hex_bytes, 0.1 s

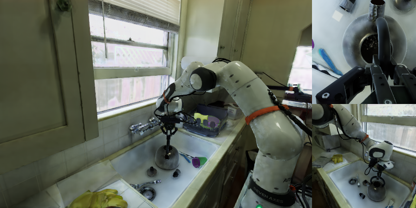R 112 566 1026, -2 99 -14, -99 0 16, 18. Camera 609, 1 28 96, 100 -3 0

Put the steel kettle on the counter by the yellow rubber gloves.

84580970B800800800FFB
